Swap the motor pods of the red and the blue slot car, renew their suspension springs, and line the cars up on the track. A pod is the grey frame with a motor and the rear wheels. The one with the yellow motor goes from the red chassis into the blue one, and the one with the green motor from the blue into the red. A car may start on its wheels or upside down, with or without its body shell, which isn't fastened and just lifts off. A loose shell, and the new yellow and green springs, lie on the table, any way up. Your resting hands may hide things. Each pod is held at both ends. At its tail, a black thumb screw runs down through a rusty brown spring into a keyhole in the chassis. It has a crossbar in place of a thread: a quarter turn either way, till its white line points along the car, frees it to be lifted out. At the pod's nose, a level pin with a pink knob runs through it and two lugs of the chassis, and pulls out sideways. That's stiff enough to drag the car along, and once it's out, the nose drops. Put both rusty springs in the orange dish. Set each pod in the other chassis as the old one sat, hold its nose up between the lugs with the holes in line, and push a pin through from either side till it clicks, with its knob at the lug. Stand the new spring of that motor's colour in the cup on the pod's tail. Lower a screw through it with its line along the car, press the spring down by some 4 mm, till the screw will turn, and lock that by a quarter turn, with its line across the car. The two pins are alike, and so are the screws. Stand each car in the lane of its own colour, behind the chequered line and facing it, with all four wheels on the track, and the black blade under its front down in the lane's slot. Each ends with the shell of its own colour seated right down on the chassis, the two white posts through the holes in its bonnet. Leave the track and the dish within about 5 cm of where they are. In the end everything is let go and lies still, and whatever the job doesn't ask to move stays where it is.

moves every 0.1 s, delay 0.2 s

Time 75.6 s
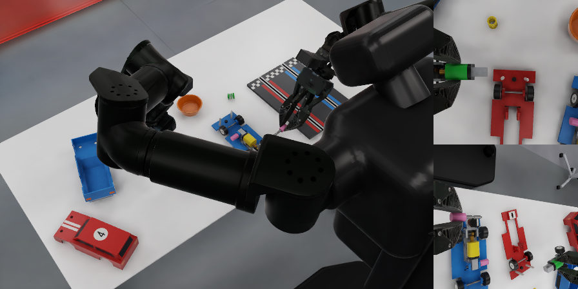C552 R540770476447573456436500577012e648679491 L462775456501600507583503444024e459665386

R475498501 L512499502501493500490
R475499501500498501490 L510499502501493500490
R468500502500498501490 L512499501501489501490
R461497499500497502490 L516499501501488501490
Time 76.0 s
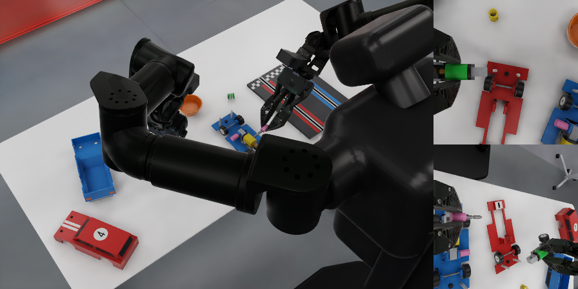C552 R528769475447571454434500576013e637682493 L468775456499600508590504456024e460669387

R475498500 L511499502501493500490
R475504501500497502490 L509499502502492500490
R469510501499496503490 L511499501502487501490e501502500
R468511499499496503490 L512500500501488500490e500500501
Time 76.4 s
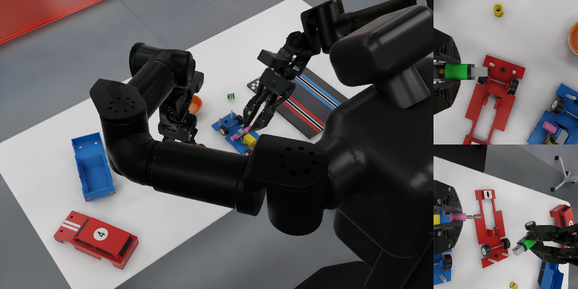C552 R516770475448570452432500573013e626685495 L473775456497600509595505469024e461673388

R476519500499496502490 L506499500501489501490
R479526501499495503490 L508499501502488501490
R480531501499494503490e467531483 L509501500502487501490
R482531501499495503490e466531480 L512501499502485501490
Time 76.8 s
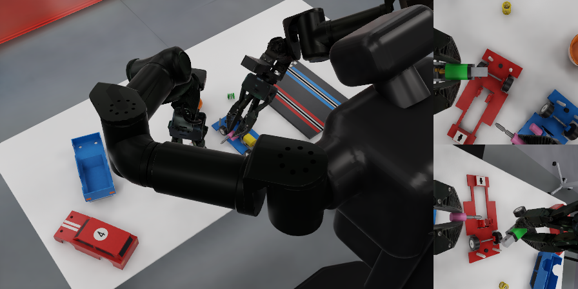C552 R506776474449567447427498568013e613692492 L479774456495599510599506487024e461675388

R482529500498496503490 L514501498502482500490
R490518501 L516501497502482500490
R495506501 L516501497503482501490
R498499502 L517502497503482500490
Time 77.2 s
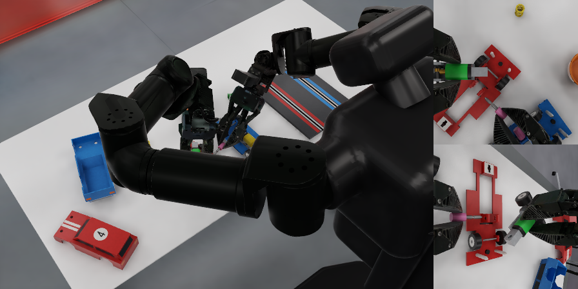C552 R499788474451565441421496561013e600702485 L484774456491599512599507512024e460678385

R499498502 L517502497503482499490
R499498502 L514503499503482500490
R499499502 L513504498503482500490
L510506498504482499490
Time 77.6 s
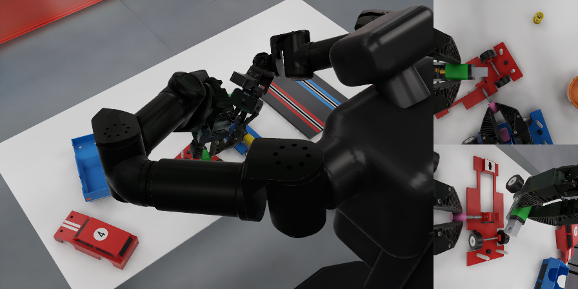C552 R499788474451565441421497562013e599703484 L490775456487598513592507539024e460683380

L508507498504483499490
L504505498502490500490
L504504499502492500490
L501504501503488500490
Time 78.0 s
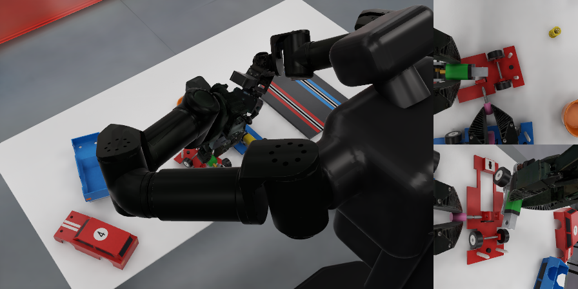C552 R499788474451565441421496562013e599703484 L494777455484598514579504561024e460689377

L504506499503488499490e501503499
L503506499503488500490e501501501
L502505499503489501490
L502503500502494500490
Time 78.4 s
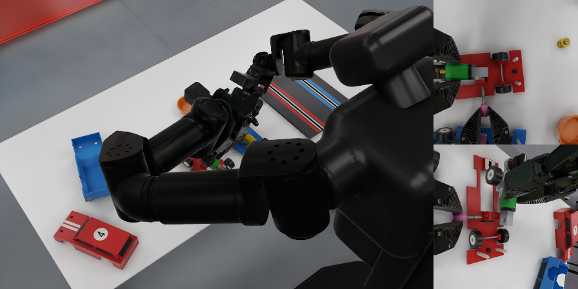C552 R499788474451565441421496562013e599703484 L495780455482597515568501573024e461692376

L503502498
hold
hold
hold
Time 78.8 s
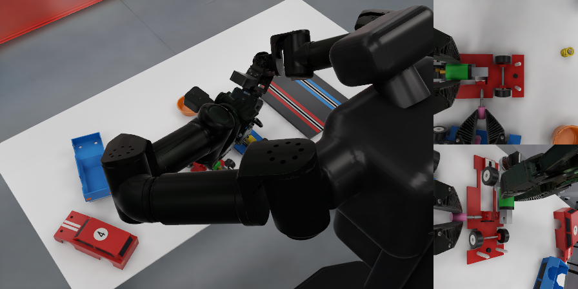C552 R499788474451565441421496562013e599703484 L495781455481597516562500578024e462693377

hold
R502500500499500501490 L502500501
R504500501 L504501501499500499490
R503500500499500501490 L506504501499500498490
R499499498 L505506502499500498490
R498500497 L504509502e501495508
R498500497 L501509502e500493508
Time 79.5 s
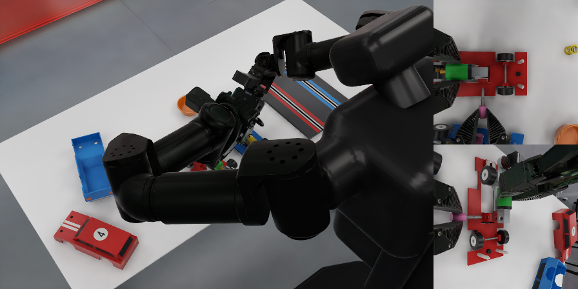C552 R499788474450563441421495561013e599703484 L497782455483597515562499579024e462693378

R498500497 L497507500
R498499497 L498504501
R499499498 L499504501
R499499498 L499506501
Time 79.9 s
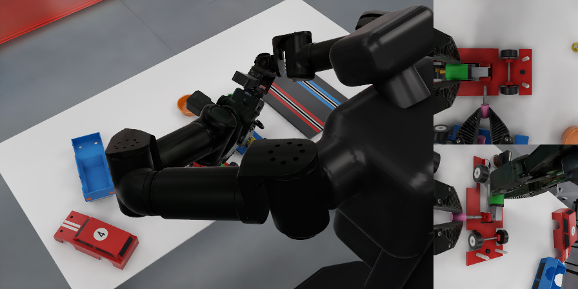C552 R499788474450563441421495562013e599704484 L498785455484598514562499578024e462692380

L499508500
L499506500e500496505
L500503500e499495504
L498500501
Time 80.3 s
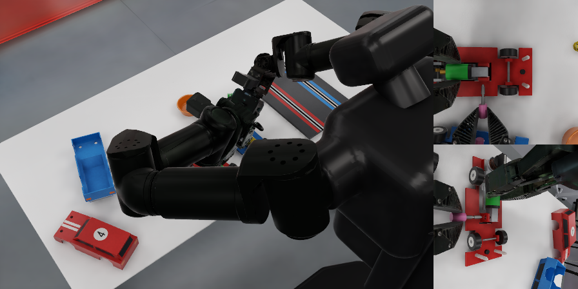C552 R499788473450563441421496561013e599704484 L498787456484598514562499579024e463693380

hold
hold
L499499501
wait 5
R500501499
R500500498
R500500498
hold
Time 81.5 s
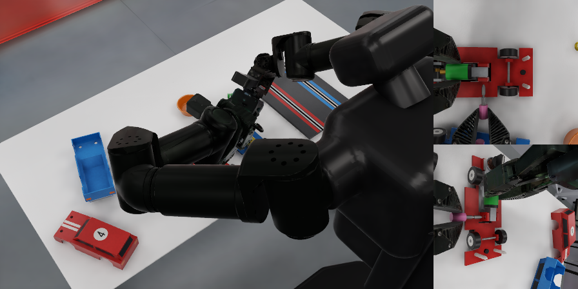C552 R499788473450563441421495562013e599704484 L498788456483598514562499578024e463692381

hold
R499501500
R498501499
R497501496
R496500495
